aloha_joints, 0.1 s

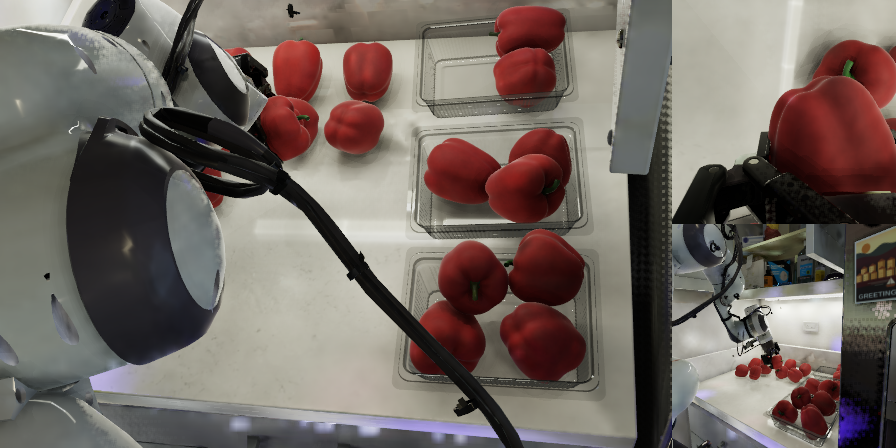R joints 19 14 -13 -122 -26 152 120, 644 49 114, 34 -20 -92, 94 -1 35, 79. Camera -34 -200 848, 57 18 -80, 1 -98 -21
[0.340, 0.245, -0.229, -2.135, -0.449, 2.659, 2.102, 0.91]

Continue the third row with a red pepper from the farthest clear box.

[0.404, 0.293, -0.240, -2.127, -0.545, 2.605, 2.182, 0.44]
